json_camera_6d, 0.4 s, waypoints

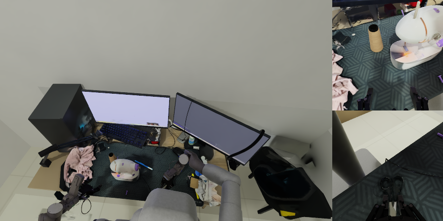R -20 530 1082, -56 82 9, -71 -53 46, 19. L -438 451 985, 35 -12 93, 90 34 -29, 70. Camera 1168, 3 -68 -73
{"right": {"position": [-0.020, 0.530, 1.082], "rotation": [-0.425, -0.193, -0.884, -0.711, -0.534, 0.458], "gripper": 0.019}, "left": {"position": [-0.438, 0.451, 0.985], "rotation": [0.279, -0.933, -0.229, 0.896, 0.339, -0.288], "gripper": 0.070}}

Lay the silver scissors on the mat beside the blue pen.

{"right": {"position": [-0.021, 0.521, 1.077], "rotation": [-0.425, -0.196, -0.884, -0.708, -0.536, 0.460], "gripper": 0.000}, "left": {"position": [-0.438, 0.451, 0.985], "rotation": [0.279, -0.933, -0.229, 0.896, 0.339, -0.288], "gripper": 0.070}}
